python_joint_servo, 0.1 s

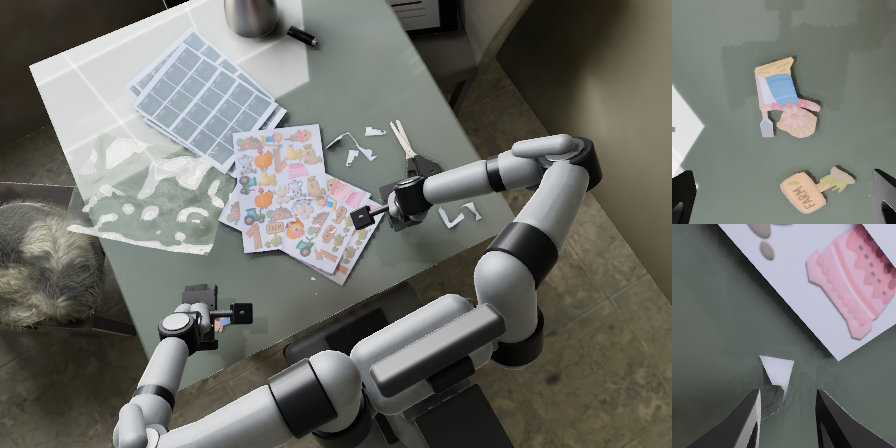R joints -57 54 -91 -120 22 59 -20, 286 -163 30, 2 -2 -100, 99 -14 2, 27. L joints -66 80 -99 -111 -19 4 -42, 264 318 56, 1 0 -100, -91 41 -1, 86. Camera 33 128 1391, 21 -11 -97, -46 -89 0
right.servo_j([-0.991, 0.946, -1.594, -2.089, 0.382, 1.027, -0.356])
right.gripper.move(0.027)
left.servo_j([-1.157, 1.400, -1.732, -1.940, -0.340, 0.062, -0.740])
left.gripper.move(0.086)

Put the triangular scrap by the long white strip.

right.servo_j([-0.968, 0.943, -1.589, -2.080, 0.388, 1.013, -0.349])
left.gripper.move(0.088)
